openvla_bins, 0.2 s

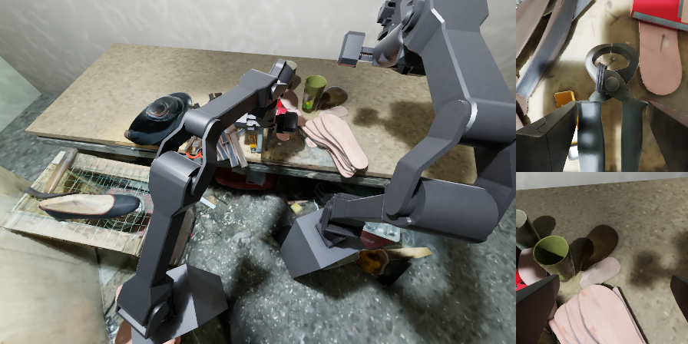R 287 -271 484, 20 -29 94, 97 22 -14, 85. L 26 -145 654, 4 13 99, 99 13 -6, 49. Camera 555, 0 -52 -86

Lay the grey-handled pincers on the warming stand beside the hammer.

128 128 128 128 128 128 254 111 129 124 128 128 127 20
